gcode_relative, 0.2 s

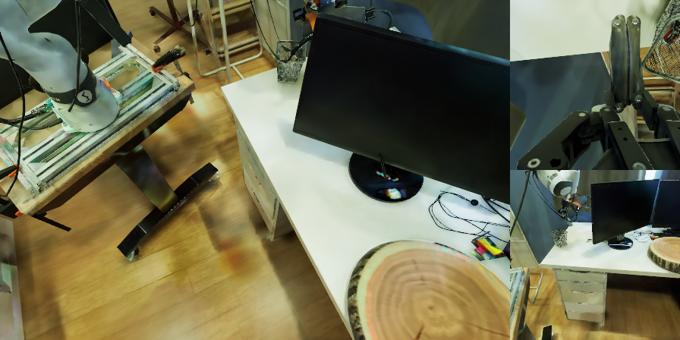R 594 -339 217, 52 20 -83, -70 66 -28, 31. Camera -67 -695 733, 33 31 -89, 67 -74 -1

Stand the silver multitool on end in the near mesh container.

G91 G1 X-4.6 Y20.8 Z3.6 A6.0 B-1.6 C-5.3 S0.0
